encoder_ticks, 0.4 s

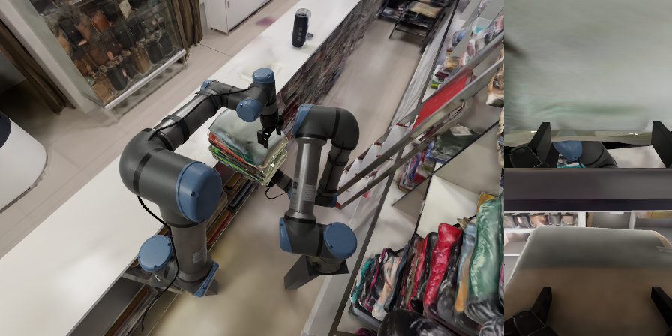R joints 77 -30 137 -146 30 34, 486 -50 323, 57 76 31, -80 60 0, 88. L joints -118 -107 -87 -79 79 -75, 436 -128 527, -13 -15 -98, 73 -68 1, 88. Camera -197 1 1326, 53 -3 -85, -7 -100 0
2922,1709,3610,384,2384,2436,88,711,833,1054,1152,2945,1191,88

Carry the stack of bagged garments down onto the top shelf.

2872,1727,3613,304,2348,2505,88,689,799,1095,1145,2944,1170,88
